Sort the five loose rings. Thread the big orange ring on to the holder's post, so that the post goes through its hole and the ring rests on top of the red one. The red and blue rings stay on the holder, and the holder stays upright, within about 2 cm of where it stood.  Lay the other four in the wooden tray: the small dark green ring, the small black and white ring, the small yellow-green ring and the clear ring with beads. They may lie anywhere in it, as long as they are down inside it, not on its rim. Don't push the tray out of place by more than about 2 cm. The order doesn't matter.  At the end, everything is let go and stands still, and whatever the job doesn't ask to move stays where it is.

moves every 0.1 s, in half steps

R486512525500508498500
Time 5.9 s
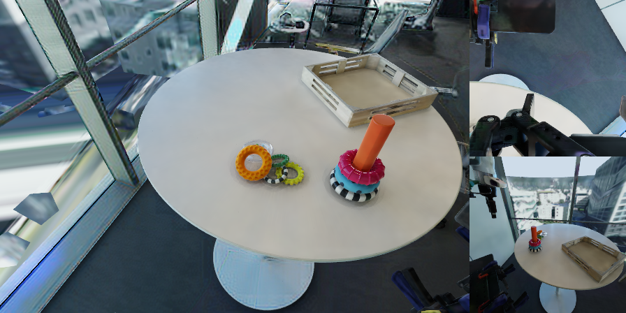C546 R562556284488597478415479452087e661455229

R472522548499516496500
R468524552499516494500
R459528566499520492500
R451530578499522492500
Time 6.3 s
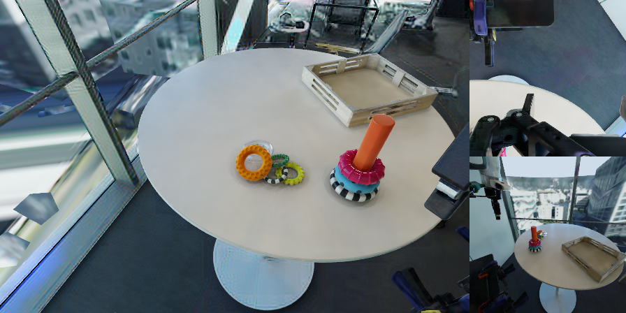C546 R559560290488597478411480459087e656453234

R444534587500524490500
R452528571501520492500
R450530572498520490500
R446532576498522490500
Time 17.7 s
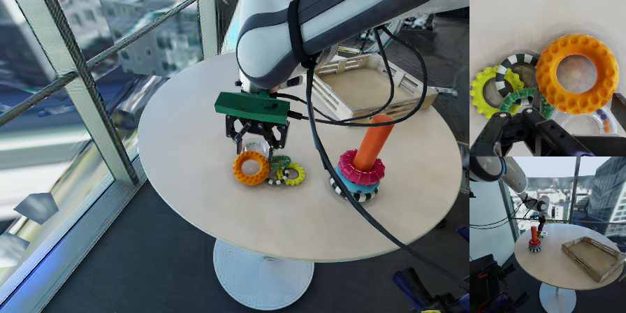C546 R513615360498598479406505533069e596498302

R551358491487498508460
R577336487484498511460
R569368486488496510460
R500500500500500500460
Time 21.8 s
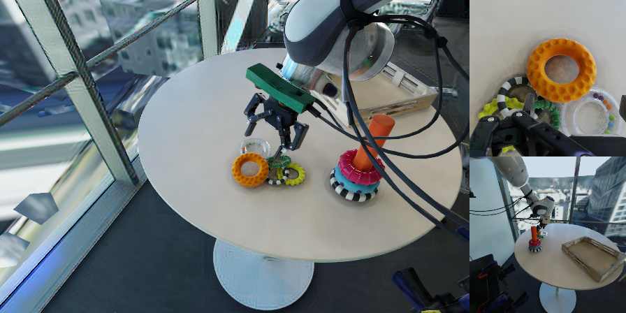C546 R515610361460589477430487571087e609487304

R505496495
R504498497
hold
hold
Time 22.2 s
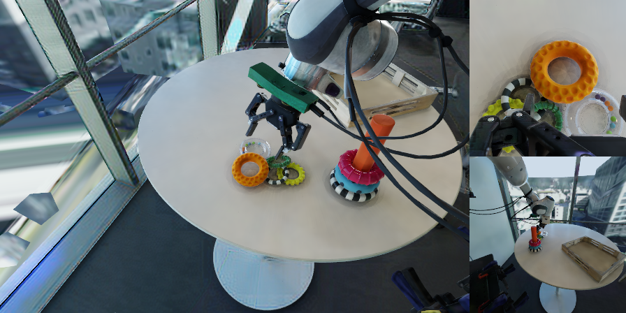C546 R516610360460588476430487570087e609486304

hold
R499502504
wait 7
R495514493504494497500
R491526485505488495500
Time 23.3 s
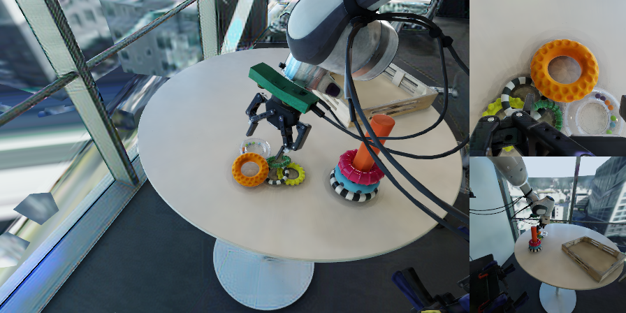C546 R516610360460589477429487570087e609486304

R489538482507488493500
R487546484507488493500
R490544490505492493500
R491542497503494495500
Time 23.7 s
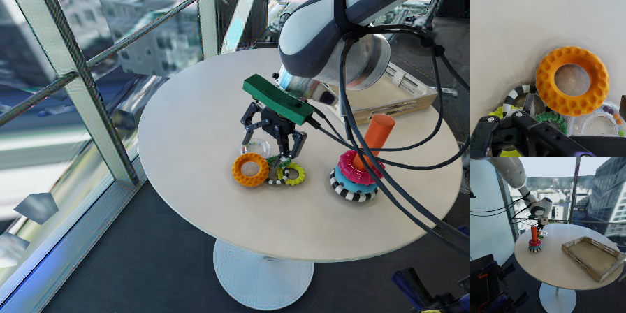C546 R514613357463590476426487566087e607487303

R492536503503496495500
R493532507
R491526508
R489526506
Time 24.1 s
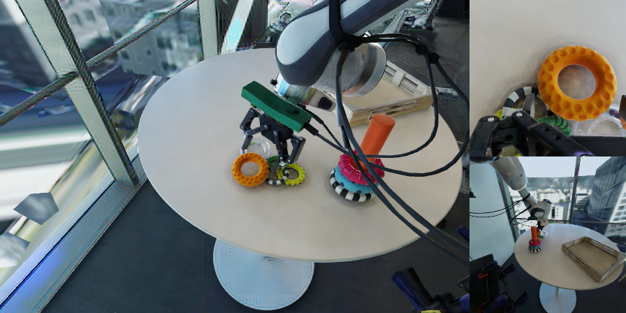C546 R514617356464590476426487566087e606489303

R489528506
R489528506
R491526506
R491522508
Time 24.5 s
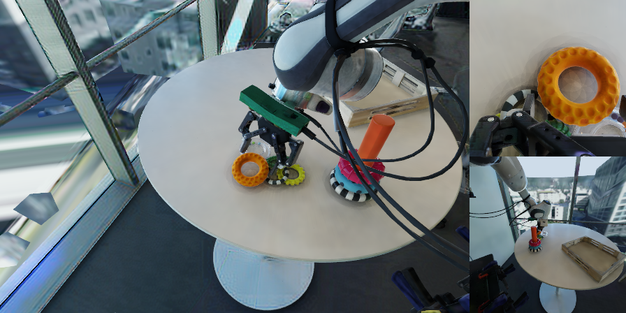C546 R513618356464590477426487566087e605490304

R493518509
R493516509
R493514509
R495514509
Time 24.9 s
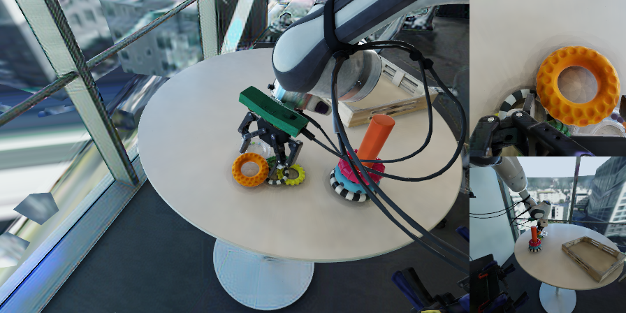C546 R513619356464590477425487565087e605491304

R495514507
R497510505
R496506503
hold
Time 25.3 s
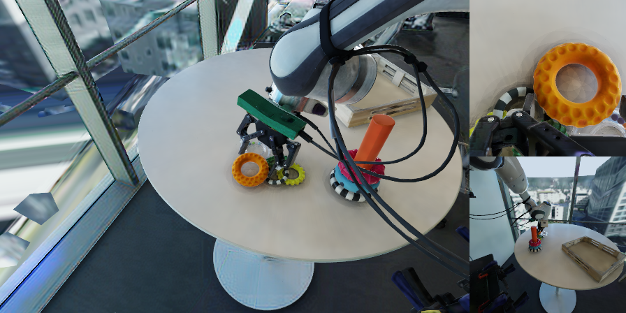C546 R512621357465591477424487564087e604492305

hold
R500496500
R502496500
R504498497
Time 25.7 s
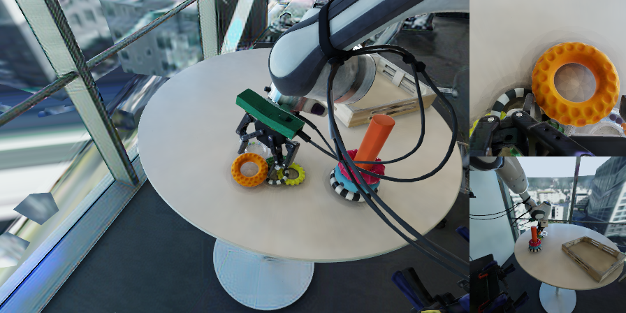C546 R512621357465591477425487565087e604493305

R504498497
R504498497
R504498497
R504498497
R504498497
R504498497500500500460
R504498497500500500460
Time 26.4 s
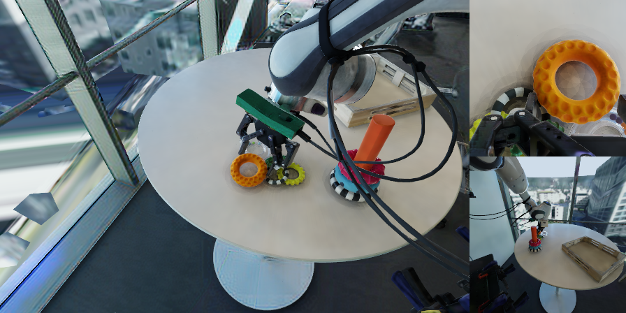C546 R512621357465591477425487565083e604493305

R504498497500500500460
R504498497500500500460
R504498497500500500460
R504498497500500500460
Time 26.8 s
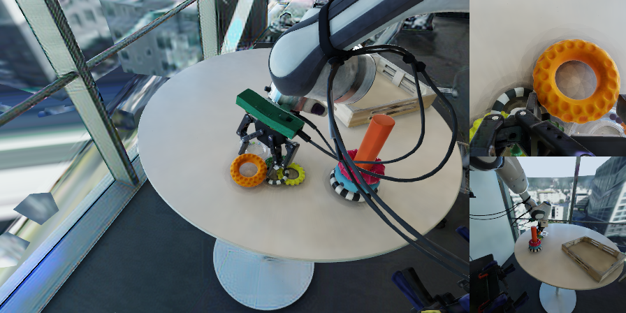C546 R512621357465591477425487565083e604493305

R504498497
R504498497
R502498498
hold
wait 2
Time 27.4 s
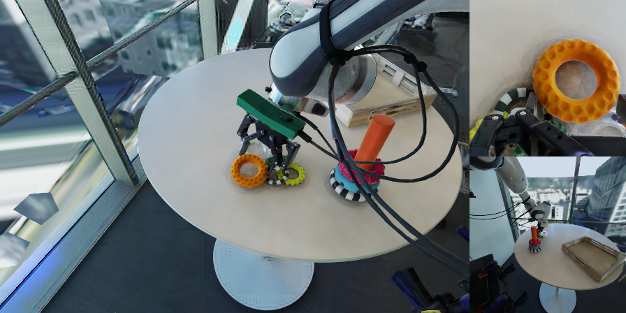C546 R512621357465591477425487565082e604492304

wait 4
R504468501498498500490
R508436501
R537400502492494501490
R565374499488490500490
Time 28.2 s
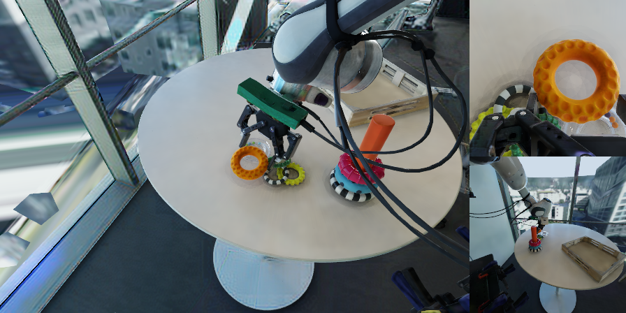C546 R513613358464591477425487564082e606488303

R593362498484486501490
R607362496482484501490
R614368490482482501490
R611374487482482503490
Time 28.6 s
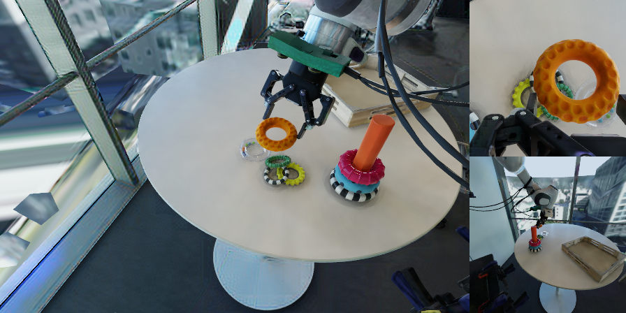C546 R528593360466589469421491561082e616477299

R611380483482480503490
R610384481482480503490
R614388478483482505490
R618392477483482505490
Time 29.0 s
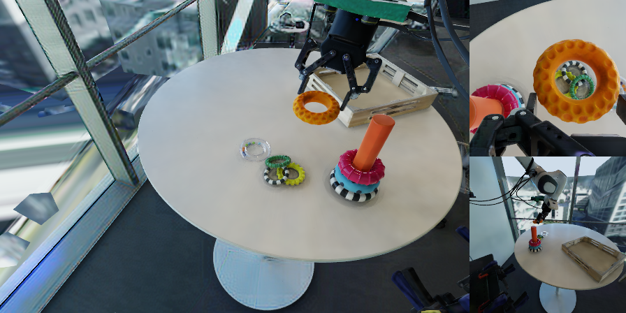C546 R542578360469587461417495556082e624469295

R611414475485484505490
R601434472487484504490
R588452470489486504490
R565470475490488504490
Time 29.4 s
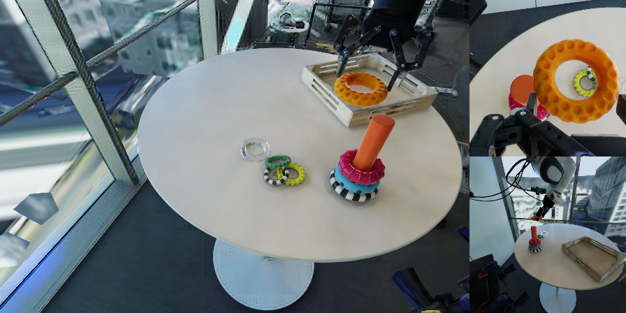C546 R560566357471584454414498551082e631464289

R552490473492488503490
R544504474492490503490
R538510473492490503490
R535510478492490503490
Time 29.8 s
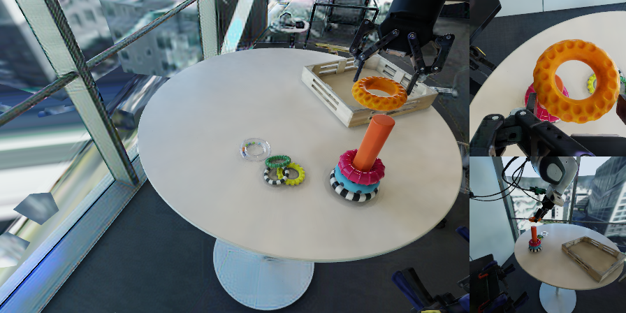C546 R566567354472582451413500549082e633462288

R531506480495490505490
R522500486497492505490
R514500489497494505490
R508500490496494503490
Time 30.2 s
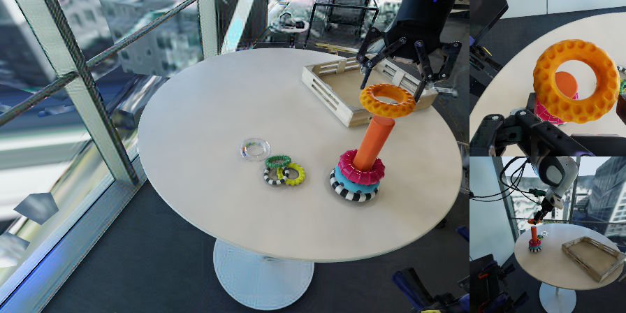C546 R569569352472581449412500548082e634462287

R507504493496494503490
R507508493497494505490
R507510495497492505490
R506506499499494504490
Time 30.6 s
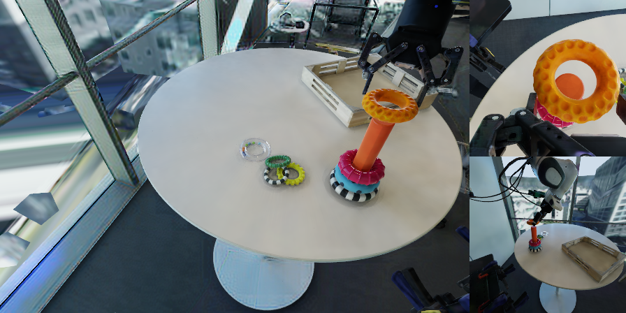C546 R570570350473581448412501547082e634462287

R502502502499494504490
R499500506
R499498506
R499498506
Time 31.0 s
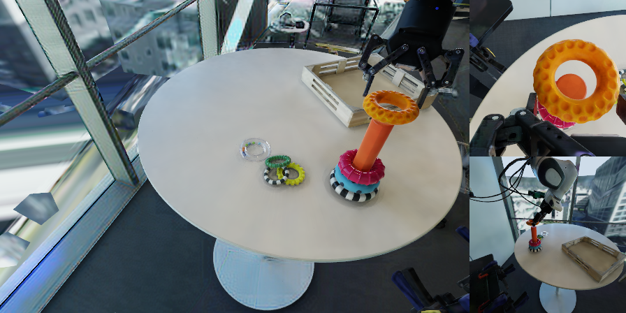C546 R571571350473581447411500546082e634462287

R499498506
R499498506
R497498507
R497498505
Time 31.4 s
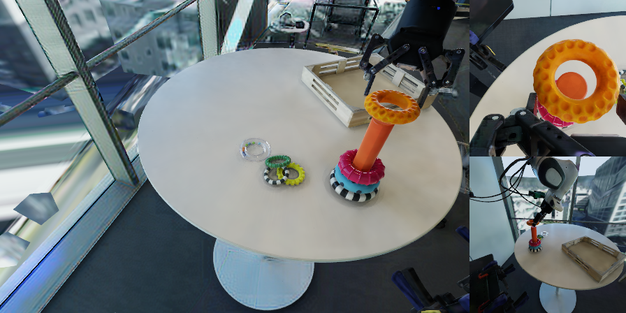C546 R571571350473581448411499545082e634462287

R494498503
R494498503
R494500503
R496500501
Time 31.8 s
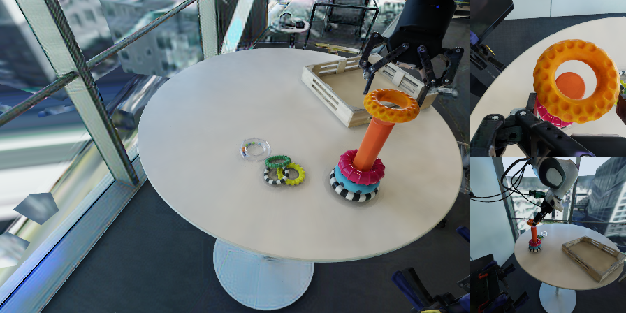C546 R571570351473580447411499545082e634462288

hold
hold
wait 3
R502506500502502502490
R504512501503502506490
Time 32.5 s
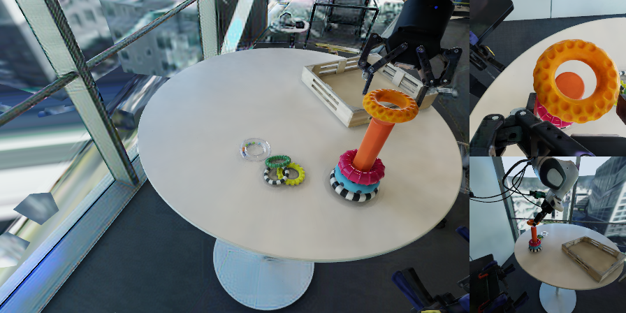C546 R570571351472580447410499544082e634463288

R504524501
R502534500
R500544498
R498550498
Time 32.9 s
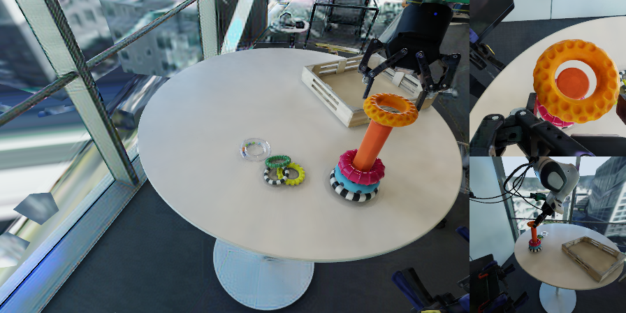C546 R572574351472579446410498544082e634463290

R496554499
R496556499505502503490
R494572499505502503490
R494586501507502503490
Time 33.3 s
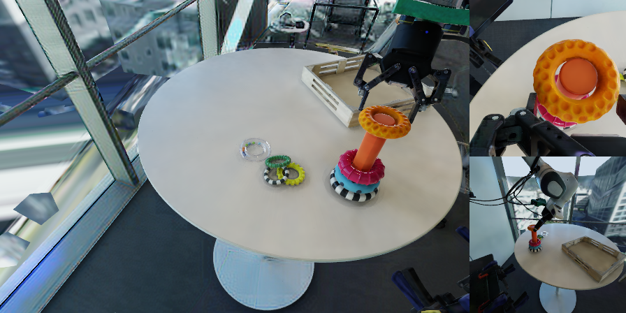C546 R572581351472579446410498544082e633465293

R494574501506502501490
R496572499
R496566499506502501490
R496562499507502503490
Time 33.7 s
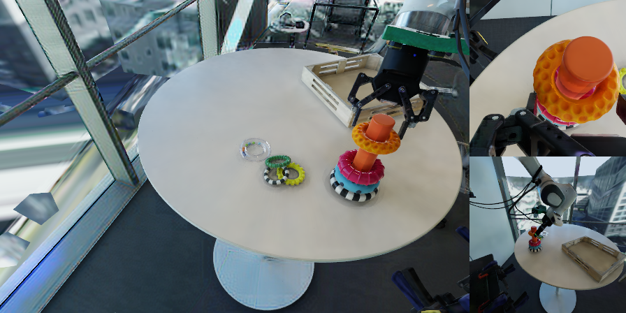C546 R572591351472579446410498544082e632469297

R496546499507502503490
R496542499506502501490
R496538501506502501490
R494536501506502501490
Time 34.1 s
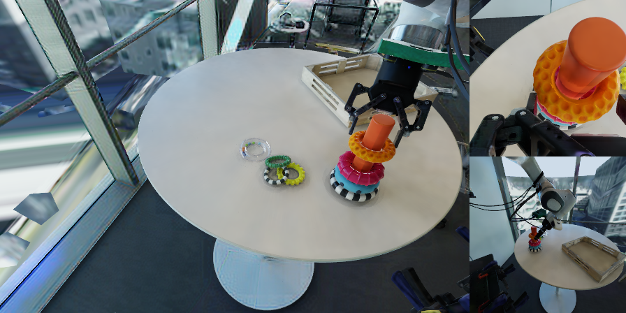C546 R572596351471579445410498545082e631471299

R494534501506502501490
R494534501506502501490
R494526501506502501490
R494526501506502501490
